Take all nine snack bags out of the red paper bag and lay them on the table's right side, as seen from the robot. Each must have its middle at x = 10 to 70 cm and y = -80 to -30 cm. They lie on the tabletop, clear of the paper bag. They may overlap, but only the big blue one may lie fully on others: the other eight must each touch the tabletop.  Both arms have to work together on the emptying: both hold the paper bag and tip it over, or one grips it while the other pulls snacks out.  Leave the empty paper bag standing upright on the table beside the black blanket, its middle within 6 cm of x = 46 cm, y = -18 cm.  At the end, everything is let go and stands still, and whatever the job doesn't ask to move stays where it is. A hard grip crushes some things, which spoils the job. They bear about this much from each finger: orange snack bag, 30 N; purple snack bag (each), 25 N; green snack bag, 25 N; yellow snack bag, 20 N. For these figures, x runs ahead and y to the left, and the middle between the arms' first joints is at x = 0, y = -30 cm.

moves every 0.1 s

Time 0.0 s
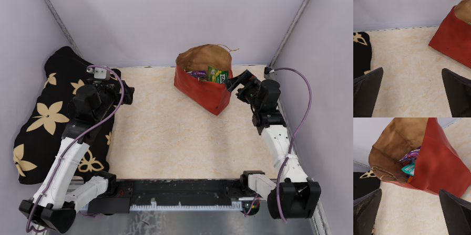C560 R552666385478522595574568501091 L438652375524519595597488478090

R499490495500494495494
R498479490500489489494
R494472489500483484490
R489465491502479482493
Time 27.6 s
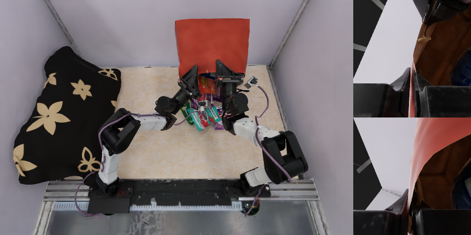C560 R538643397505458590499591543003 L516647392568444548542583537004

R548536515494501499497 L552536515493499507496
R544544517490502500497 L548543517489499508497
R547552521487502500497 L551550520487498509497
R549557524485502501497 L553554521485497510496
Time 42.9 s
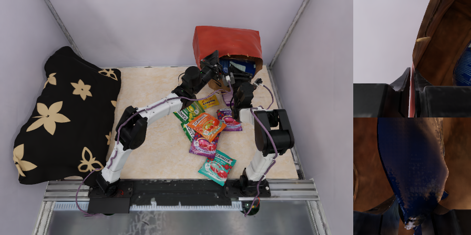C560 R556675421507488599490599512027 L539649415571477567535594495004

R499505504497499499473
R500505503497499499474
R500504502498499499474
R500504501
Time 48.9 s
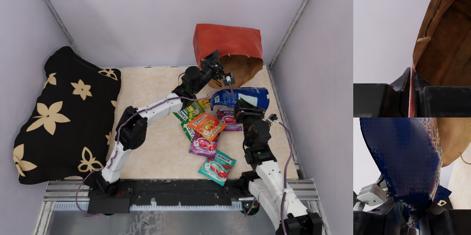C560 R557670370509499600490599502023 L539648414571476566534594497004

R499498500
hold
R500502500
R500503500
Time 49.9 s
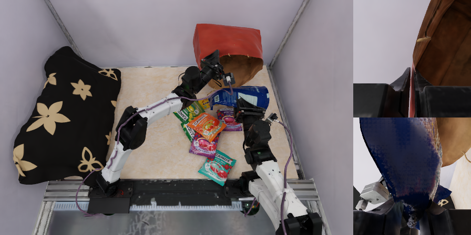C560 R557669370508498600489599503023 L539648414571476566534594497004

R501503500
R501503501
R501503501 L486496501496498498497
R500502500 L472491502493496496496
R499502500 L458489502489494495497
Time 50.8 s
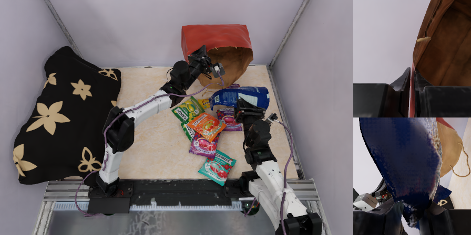C560 R557670370508499600490599502023 L523641415563478574543590490004

L455509493484491498496
L453517493482490499496
L450521492482489499497
L450522491482489500497
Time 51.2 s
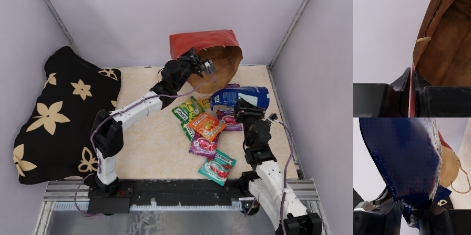C560 R557670370508499600490599502023 L511643414556488582546587482004

L450523488482489499496
L450523486482488498496
L453526485483489498497
L453528484482487498497
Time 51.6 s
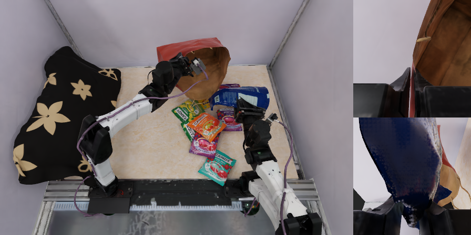C560 R557670370508499600490599502022 L498646411547497588551582475004

L451530484482486497497
L456529485483487498497
L454521483482486497497
L451512482481485496497
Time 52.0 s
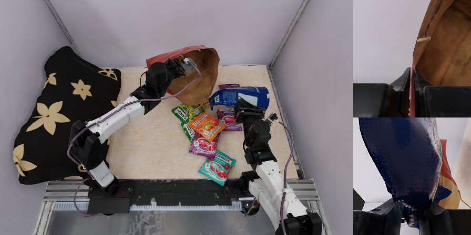C560 R557670370508499600490599502022 L487650407536508593558577471004

L459510483484488497497
L456504482484486495497
L454498481484484494497
R496504514499499499490 L455497481484484493497
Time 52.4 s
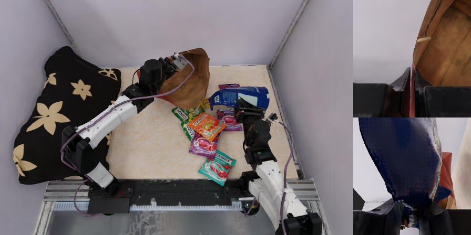C560 R557670370508499600490599502022 L476651404525520595565569469004

R492508528498498499490 L456497482485484493497
R488508539498496499490 L459501482485485493497
R490501533500496499490 L469506485488489496497
R489482532506495500490 L471509485488489496497
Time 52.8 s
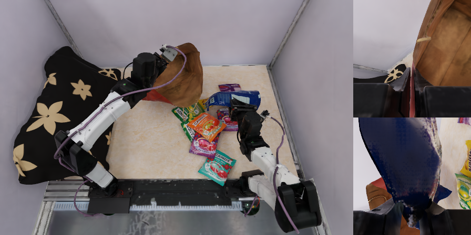C560 R555685380507516599494599485022 L467649402515528595573561470004

R488463533513495501490 L471510484488489495497
R485463543513494501490 L468507484488487494497
R488471534511495501490 L472503487491489495497
R489477534508494501490 L472505486491489495497
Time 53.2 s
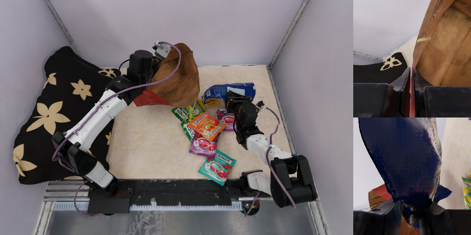C560 R551685390503514599495599486022 L461650400508535593579554473004

R488478535508494501490 L473509486490489495497
R486478544508494500490 L471510485489487494497
R490479535508495500490 L475507486491489495497
R491481534507495500490 L475510487491488494497
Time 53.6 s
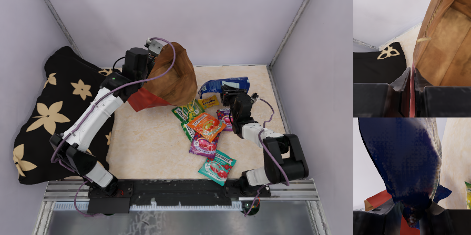C560 R547688401499516599496599484022 L456650398502541591585547477004

R490481536506495500490 L476514487490488494497
R488482545506494500490 L473516487489487494497
R491482536506495500490 L477514488491489495497
R492486535505495500490 L478516489491489495497
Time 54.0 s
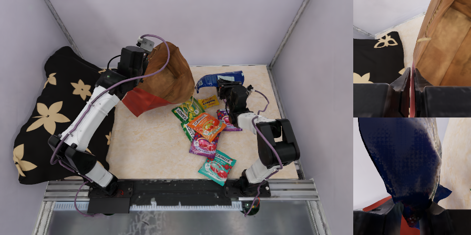C560 R543690412495517598498598482022 L450652396497546589590540483004

R492487536504495500490 L479520489490488494497
R490487545504494500490 L477520489490487493497
R493488536503495500490 L480517490491489495497
R493493534502495500490 L482520491491489494497
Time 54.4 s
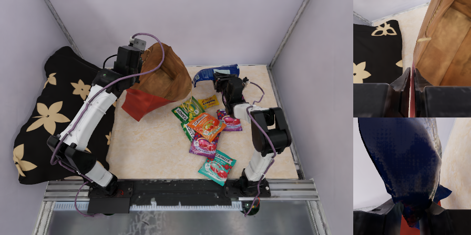C560 R540690423491517598499599483022 L445654395491551586594532491004

R493496535500495499490 L483522490491489494497
R491498543500494499490 L481525491490488492497
R493497534500495499490 L484523491491490494497
R494501532499495499490 L483528491490490493497
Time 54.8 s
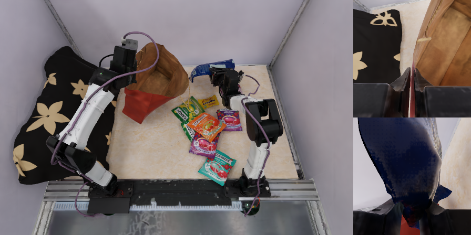C560 R537693434487519597501598481022 L440657394486555583597524500004

R494504533498495499490 L483532491490489492497
R493503537498495499490 L482535491489488491497
R494512534497495499490 L480545490488486490497
R496521528495496498490 L480551489487485488497
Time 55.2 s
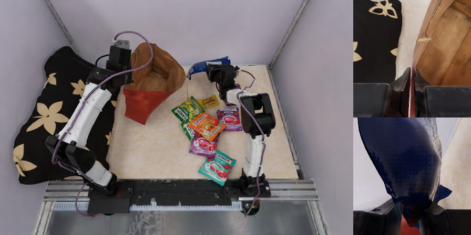C560 R533700445483523596503597477022 L434664394482560578598514512004

R499515518497497499490 L485546489488489491497
R501518513496498499490 L487540490491490491497
R502515509497498499490 L490535492493492492497
R502511510499498500490 L491536492494492492497
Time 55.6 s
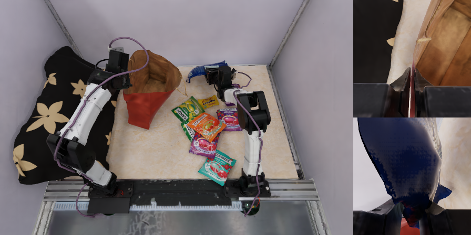C560 R532709447483530594505595471022 L431672394480566573598508520004

R502503509 L492526492495494494497
R503501508500499500490 L495520493497495496497
R503497508 L496515493498497497497
R503498508501499500490 L496517493497497498497
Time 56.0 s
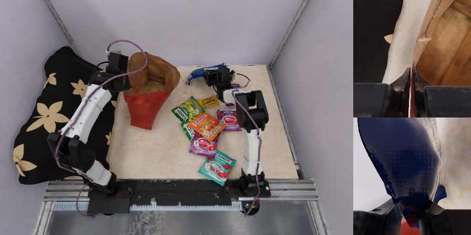C560 R532714447483532593506595469022 L430676394480567571597504524004

R504501508 L495518491496498498497
R504503507 L495516491496498498497
R504506506499499500490 L495517491496498499497
R505509505 L495516490496498499497
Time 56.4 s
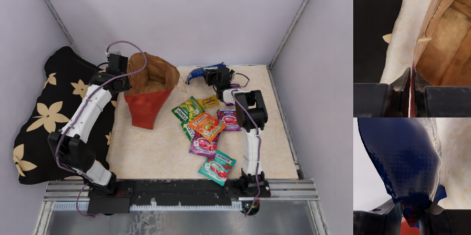C560 R531714448482531593506595470022 L430678395480567571597502526004

R505512505 L495517490496498499497
R506513504 L494516489496498500497
R506513503497501499490 L494515488495499500497
R507512502496501499490 L494514487495499501497
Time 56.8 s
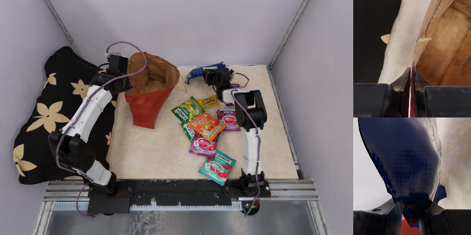C560 R531714449481529594506596471022 L430679395480567572596500527004

R507512502496501499490 L494513487495499501497
R507512502496501499490 L494513487495499501497
R507512502496501499490 L494513486495499501497
R507512501496501499490 L494512487495500501497
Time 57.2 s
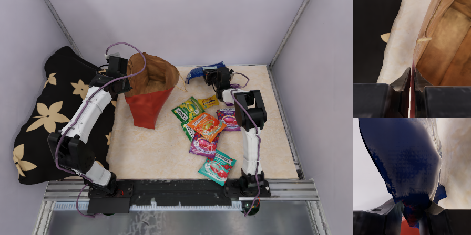C560 R531714450480529594505596471021 L430680394480567571596499528004

R506512500496501499490 L495510490495500502497
R506511499496501498490 L497508493495500502497
R506511499496501498490 L498508494495501502497
R505510499496501498490 L498507495495501502497
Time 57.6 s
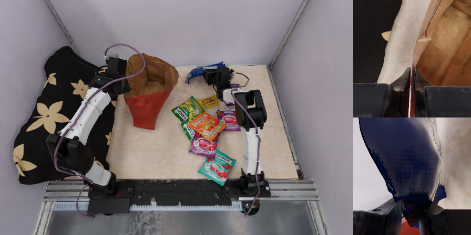C560 R531714450480530593505595471021 L429680393480568571596499528004

R505510498497501498490 L498507495496501502497
R504510498497501498490 L498506496496501502497
R503509498497500498490 L498506496496500502497
R503509498497500498490 L499506497497500502496
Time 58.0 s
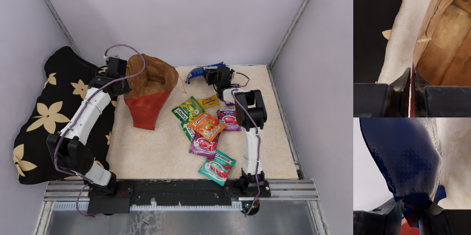C560 R532714450481530593505595470021 L429681393480569570596500528004

R503509498498500498490 L499505498497500502496
R502509498 L499504499
R501509498 L499504499
R501508498 L499503499
R501508498 L499503500
R501508498 L499502500
R501508498 L499502500
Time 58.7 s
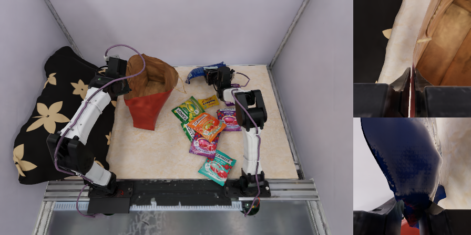C560 R532714450481531593505595470021 L429681392480569569596500528004

R501508498 L500502500
R501508498 L500502500
R501507498 L500502500
R501507498 L499502500
R501507498 L499502500
R501507498 L499502500
R501507498 L499502500
R501506498 L499502500
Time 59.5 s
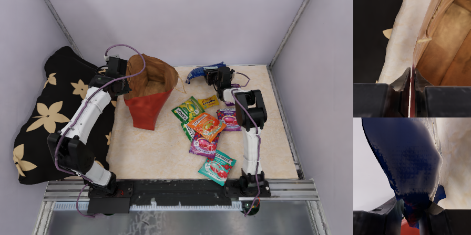C560 R532715450481530593505595470021 L429681392480569569596500528004

R500506498 L499502500
R501505498 L499502500
R500505498 L499502500
R500505498
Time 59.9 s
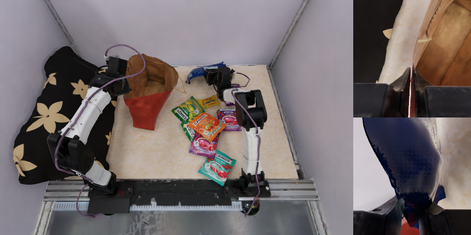C560 R532714450481530593505595471021 L429681392479569569596501528004

R500505499
R500505499
R500505499
R500505499
R500505499
R500505499
R500505499
R501509494493501499516 L499501500500501500540
R502512490488501498516 L499501500500501500540
R503511484486501497537 L505489490501501498534
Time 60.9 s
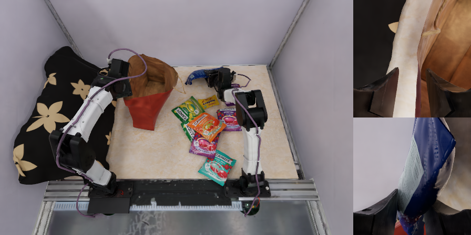C560 R535720449485538591511593464041 L426685390475573564596510527042

R500500500500500500522 L500500500500500500500
R500500500500500500514 L500500500500500500500
R495485506505500504500 L502500501
R492479507506500506500 L506500501501500497500
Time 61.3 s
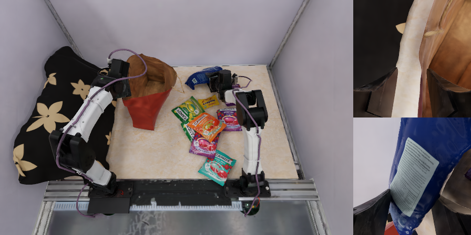C560 R538727447489545589519589458060 L424685389470572563595516526044

R490476507506500508500 L507501501501500495500
R489475507506500509500 L509501501501500493500
R488474507506500510500 L510502501501500493500
R487473507506499510500 L510502501501500493500
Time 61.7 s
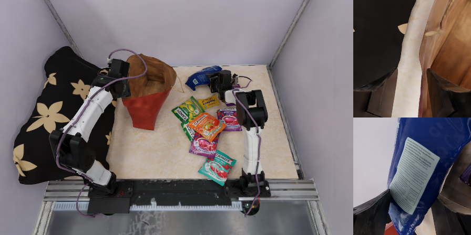C560 R539728446490546588520588457061 L424685389469571563595517526044

R487472507507499510500 L510501501501500492500
R488473507506499510500 L510502501501500492500
R489473507506500510500 L510502501501500492500
R490473508507500509500 L511501501501500492500
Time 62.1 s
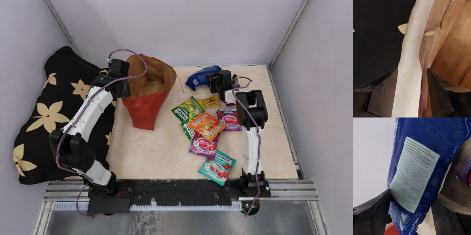C560 R539729446490546588518588456060 L424685389469571563595517526044

R491473508507500508500 L511502501501500492500
R492474508507499507500 L511501501501500492500
R493475508507499505500 L511502501501500492500
R494475508508499503500 L510502501501500492500
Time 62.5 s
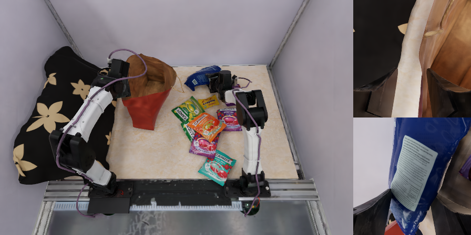C560 R538728446487546588513588455060 L424685389469571563595517526044

R496476508508500502500 L510501501501500492500
R497478508507500501500 L510502501501500492500
R500480507506501500500 L511502501501500492500
R502483506505501500500 L511502501501500492500
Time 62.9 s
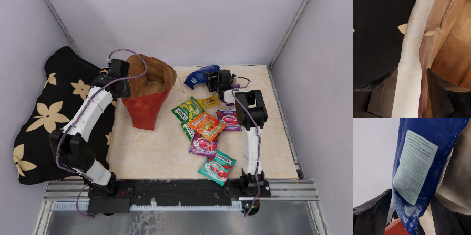C560 R536726447486543589513590459060 L424685389469571563595518526044

R503486505504501500500 L511502501501500492500
R503489503 L511502501501500492500
R503492502 L511502501501500492500
R503493501 L511501501501500492500
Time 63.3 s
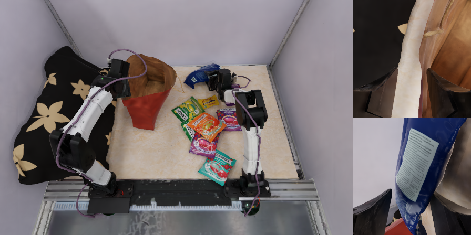C560 R536724448486541590512591461060 L424685389469571563595518526044

R503494501 L510502501501500492500
R503494501 L510502501501500492500
R503495501 L510502501501500492500
R502497501 L511501501501500492500
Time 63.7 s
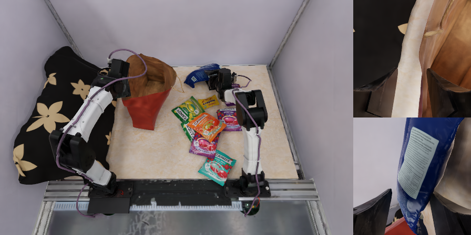C560 R536723448485540590512591461060 L424685389469571563595518526044

L511502501501500492500
R501502500 L511502501501500492500
R501503499 L511502501501500492500
R501503499 L511501501501500492500
R501495489 L518488496504500488500
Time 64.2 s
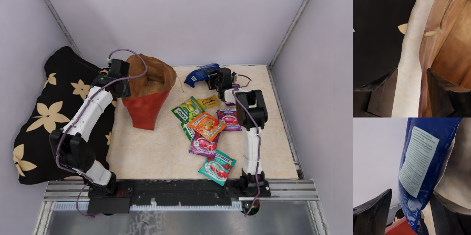C560 R536722448485540591512592462060 L424685389469571563595518526044

R503487480 L526475492507500483500
R504477469497500499504 L530463484509501481506
R505473464496500499500 L534450478512503479506
R504473464493499499508 L530443478514506479508
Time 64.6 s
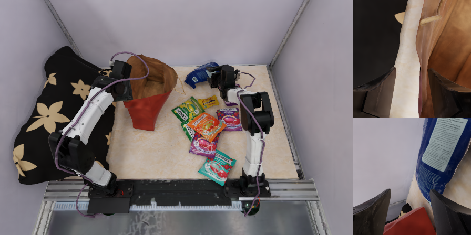C560 R537707442485535592511593466064 L427685383473576559596517522050

R504483464488499498505 L526437483518509480505
R503502464483499498500 L523437490520510480500
R503513463480498496500 L521440494520513481505
R503516462478497495500 L520446496519516483505
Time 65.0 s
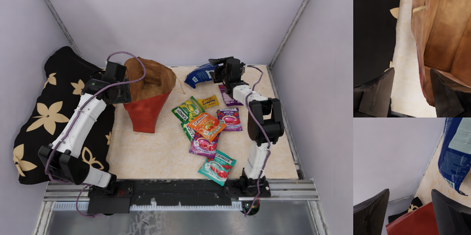C560 R538691436485535592512593466068 L429677376483576563598510514056

R503513462478497495500 L519449497518518484500
R501517469481497495500 L517455500517514485500
R501509471484495494509 L516457499517515485505
R501503471486494492509 L516458498517517486505
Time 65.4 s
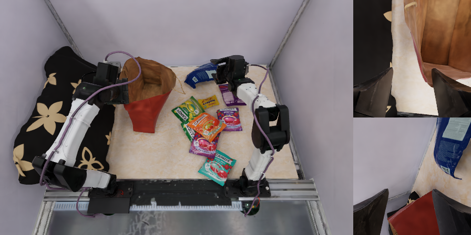C560 R539685428485544589514590458073 L429673373494575566600507501060

R502499467486492490506 L515457496518519486500
R502493463488490487500 L517452495519521485505
R504490461489489485500 L519449494520524485505
R503500464489489486500 L521451496520522485500
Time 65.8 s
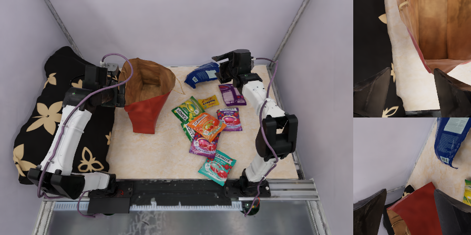C560 R540673420484546587525587458076 L428669370507573568599503486066

R505508461489487483505 L528453493520524484505
R507515458488486480505 L534455489521527484505
R510519455489484477505 L546457487523528482507
R512516454491483476500 L555457487525529480500
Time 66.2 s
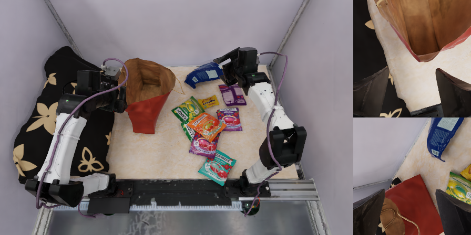C560 R541667409483550585542581461081 L433669364525570567594498467072

R509519466491486481500 L549456494524522481500
R509522468491486482500 L554454496525521479500
R508527469490486482500 L557454497526520478500
R508528471490487483500 L556456496525519478500
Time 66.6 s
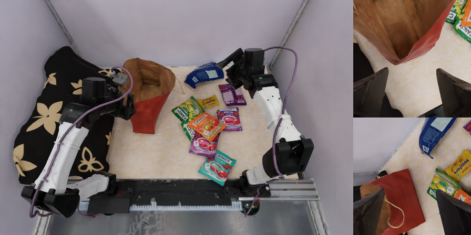C560 R544664401483551584559574467082 L444671361541564565587495450074

R508523468491486482500 L559453493525520477507
R508521465492485481500 L560449494526519475507
R508524469491486482500 L556450494524518475505
R509524468490486482500 L558449491523518474500
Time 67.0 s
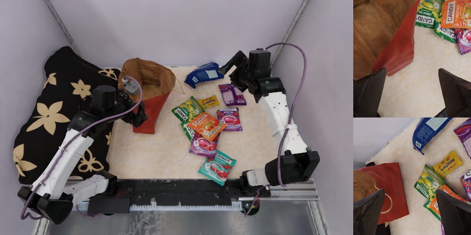C560 R546660392482552584572565476082 L456673358555556562577495436080

R509524467490486481500 L558446490523519472500
R507526475489489485500 L549445492521515474500
R505524478490490487500 L542444492519514475500
R506521477491489486505 L544442491519514474507
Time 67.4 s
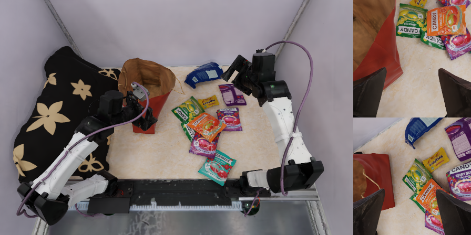C560 R548660385482555582582555482082 L466674356565547559569495428081

R508519472491487483505 L553444485520518472507
R508517472492487484500 L553447482519519473506
R508513470493487483500 L555444481519520472505
R506517479492490487500 L541439487517516473500
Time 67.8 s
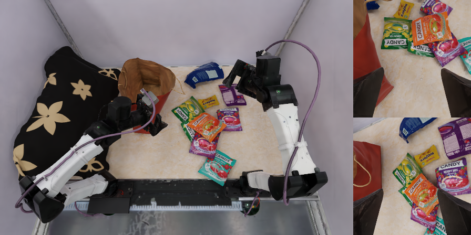C560 R550657377481555581589544491086 L478675352576538553558496419089

R507518477491489485500 L545441485517518472500
R506520480490490486500 L542444485515517474500
R507519475490488483500 L536446485513515476500
R508516473491488482500 L526445486511512478500
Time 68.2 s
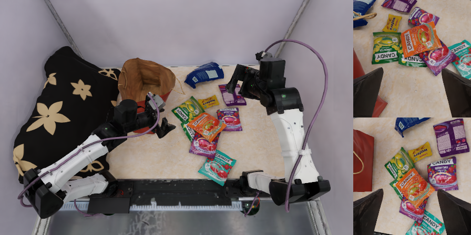C560 R551655371481557580594533499086 L486675351583531547550497414090

R509516473492488482500 L517443489510508478500
R506518480491491486500 L514445489509508480500
R505520483490491487500 L513447488508508481500
R504522487490492488500 L512447488508508481500
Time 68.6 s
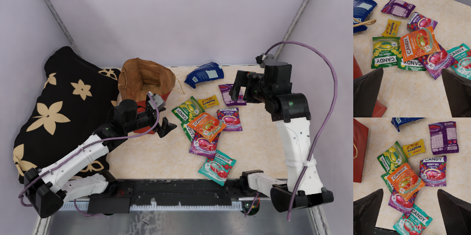C560 R553653364481557580597523506086 L487673351584527546549497413090

R504522489490493489500 L511449489508507482500
R503521489490494490500 L509454491508506484500
R503520490490494491500 L507464495507504488500
R502519491490494491500 L506475499506502492500
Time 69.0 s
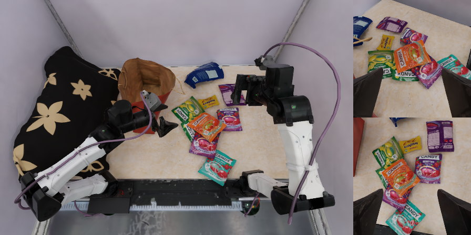C560 R554653361481558579598517511086 L489664348589515543544495410090

R503519491490494491500 L504484502504501496500
R502520492490495491500 L502490503503500498500
R501520494491496493500 L500494504
R500521497490497494500 L500498504
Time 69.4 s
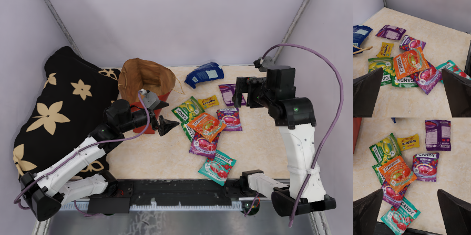C560 R555652358482559579598512514086 L490660348590510542542496409090

R501521500490498495500 L499502504
R500522501490498496500 L499503503
R500522502490498496500 L499504503
R500522502490498497500 L499503502
